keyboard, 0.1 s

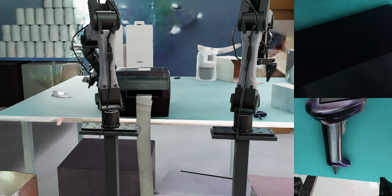R 472 218 1375, -1 100 -1, 100 1 0, 72. L -146 259 1447, 50 81 30, 10 -40 91, 94. Camera 369, 0 21 98, 100 1 0

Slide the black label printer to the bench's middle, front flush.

-
